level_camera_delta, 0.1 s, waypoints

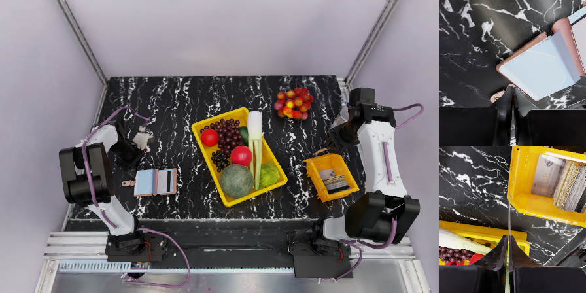R 356 764 447, 16 94 29, 37 22 -90, 0. L -336 929 426, 19 98 1, 84 -15 -52, 0. Camera 963, -1 86 50, 100 1 0

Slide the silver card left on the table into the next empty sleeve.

R442507511501474505499 L500500500500500500500
